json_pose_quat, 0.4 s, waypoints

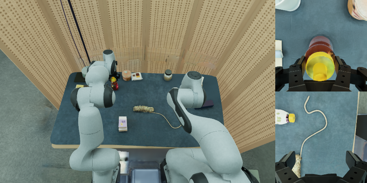R 328 -248 313, -1 0 -100, -100 -1 1, 85. L 695 241 125, 0 0 -100, 3 -100 0, 47. Camera -150 32 1229, 55 0 -84, 0 -100 0
{"right": {"position": [0.328, -0.248, 0.313], "rotation": [0.005, 0.710, -0.704, -0.002], "gripper": 0.085}, "left": {"position": [0.695, 0.241, 0.125], "rotation": [0.001, -1.000, -0.014, 0.000], "gripper": 0.047}}

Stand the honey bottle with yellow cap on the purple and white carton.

{"left": {"position": [0.696, 0.241, 0.182], "rotation": [0.001, -1.000, -0.014, -0.001], "gripper": 0.007}}
